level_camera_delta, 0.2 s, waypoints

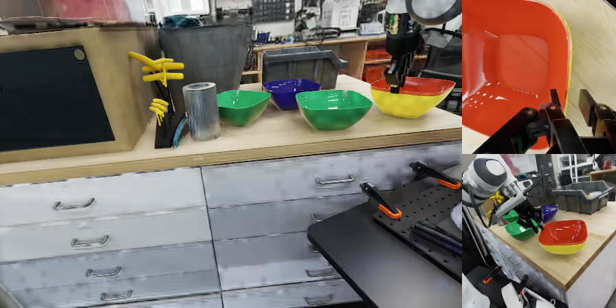R 472 194 700, 28 93 25, -71 37 -59, 28. Camera 300, -4 47 88, 100 8 0

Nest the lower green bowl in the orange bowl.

R457454489498484500499
